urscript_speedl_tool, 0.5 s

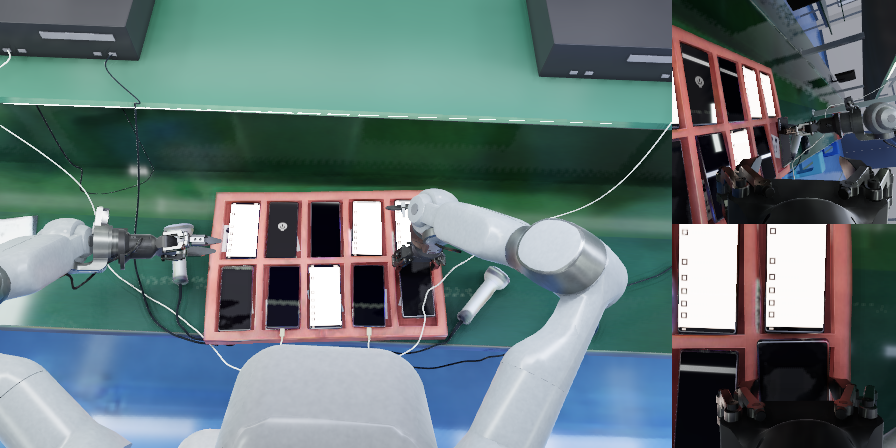R 207 1245 533, 0 100 4, 100 0 4, 78. L -236 1061 504, 95 29 15, 31 -93 -18, 89. Camera 1314, 1 88 47, 100 -1 0

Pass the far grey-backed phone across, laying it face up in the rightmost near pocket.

speedl(in_tool([-0.024, 0.002, 0.021, 0.00, 0.02, 0.01]), a=5) # right
rq_move(150) # right
speedl(in_tool([0.000, 0.001, 0.000, 0.00, 0.00, 0.00]), a=5) # left
rq_move(0) # left
